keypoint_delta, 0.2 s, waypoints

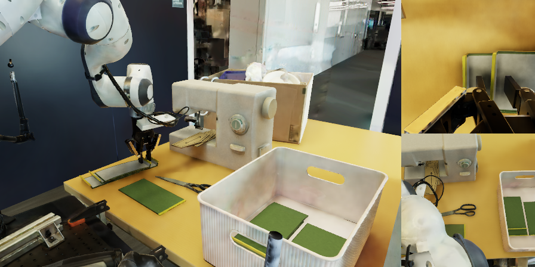R -208 463 1027, 0 100 0, -75 0 -66, 30. Camera 493, 0 33 94, 100 0 0

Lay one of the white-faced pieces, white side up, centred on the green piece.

R501499501496500496502500503
